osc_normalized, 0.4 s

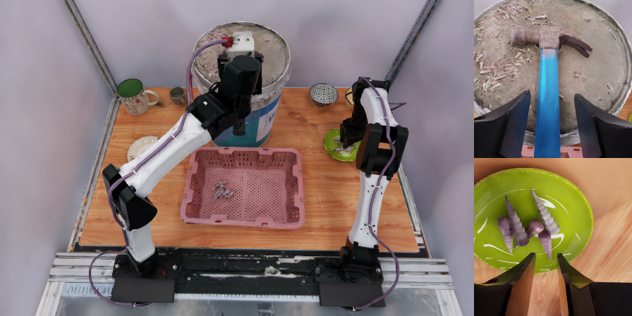R 442 -364 50, -11 -15 -98, -98 -16 13, 26. L 424 15 403, 98 -3 -20, -2 -100 4, 52. Camera -175 5 968, 51 3 -86, 2 -100 -2

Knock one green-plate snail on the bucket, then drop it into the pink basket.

[-0.007, -0.003, -0.048, 0.004, 0.019, 0.002, 0.42, 0.000, -0.003, -0.058, 0.026, 0.026, -0.015, -0.18]
